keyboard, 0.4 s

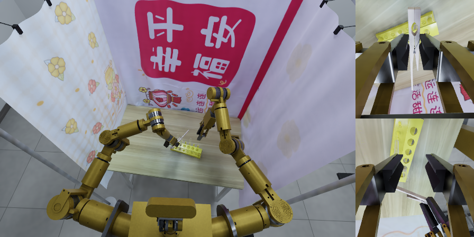R 165 1095 593, -26 96 -14, -2 -14 -99, 32. L 10 1127 552, 22 94 26, -78 1 63, 14. Camera 1358, 2 83 55, 100 -2 0

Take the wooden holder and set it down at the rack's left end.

R> a15 f20 w7 k13 e37 L> a68 f58 w23 q27 x14
